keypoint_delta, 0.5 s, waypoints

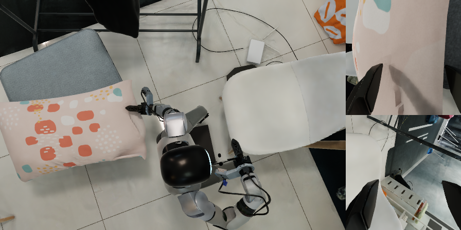R 240 1099 55, -18 54 82, -35 -81 46, 78. L -210 1410 267, -92 36 13, 38 90 21, 77. Camera 1878, 0 99 16, 100 0 0

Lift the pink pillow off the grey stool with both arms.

R500500500501500500500500500 L500500500479452488520548511
